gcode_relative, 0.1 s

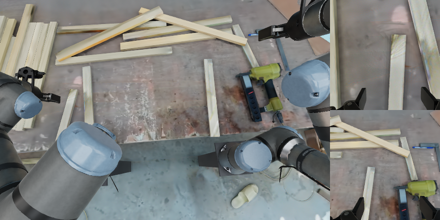R 377 -410 417, 47 0 -88, 3 -100 2, 88. L 325 507 141, 14 2 -99, -12 -99 -4, 87. Camera -3 -24 895, 30 -1 -95, -8 -100 -1

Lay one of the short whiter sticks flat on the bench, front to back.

T2 G91 G1 X-7.4 Y-1.9 Z-11.1 A-0.2 B1.1 C-0.6 S87.1
